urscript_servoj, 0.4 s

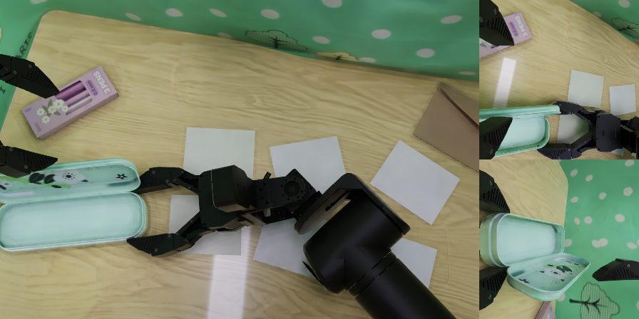R joints -12 -18 47 -91 -5 4 57, 275 178 14, -19 92 -34, 98 21 0, 71. L joints -19 91 -30 -120 38 27 -53, 363 281 119, 10 -49 -87, -98 -21 0, 93. Camera 150 3 766, 29 4 -96, 12 -99 0
servoj([-0.2139, -0.3123, 0.8138, -1.5807, -0.0787, 0.0757, 0.9936]) # right
rq_move(88) # right
servoj([-0.3309, 1.5888, -0.5290, -2.0991, 0.6683, 0.4747, -0.9210]) # left
rq_move(36) # left

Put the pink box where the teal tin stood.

rq_move(51) # right
servoj([-0.3295, 1.5900, -0.5299, -2.0744, 0.6838, 0.4686, -0.9130]) # left
rq_move(38) # left
